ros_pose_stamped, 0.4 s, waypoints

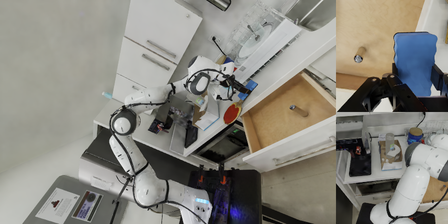R 571 -341 105, 11 6 -99, 85 51 12, 48. Camera -15 -772 544, 50 85 -15, 30 -34 -89
pose: {position: {x: 0.5705, y: -0.3409, z: 0.1051}, orientation: {x: 0.493, y: 0.868, z: 0.050, w: 0.032}}
gripper: {position: 0.0483}

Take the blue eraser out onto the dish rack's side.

pose: {position: {x: 0.6748, y: -0.3681, z: 0.0663}, orientation: {x: 0.604, y: 0.796, z: 0.028, w: 0.024}}
gripper: {position: 0.0088}
